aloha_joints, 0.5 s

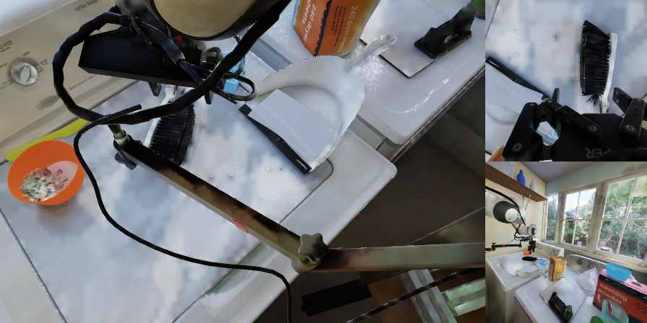R joints 32 37 28 -86 -20 117 93, 564 -411 118, -3 1 -100, 88 -47 -3, 84. Camera 566 -62 533, -13 -44 -89, -96 28 0
[0.560, 0.643, 0.494, -1.501, -0.353, 2.035, 1.625, 0.99]

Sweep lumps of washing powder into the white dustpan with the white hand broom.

[0.636, 0.806, 0.447, -1.385, -0.389, 2.106, 1.669, 1.00]
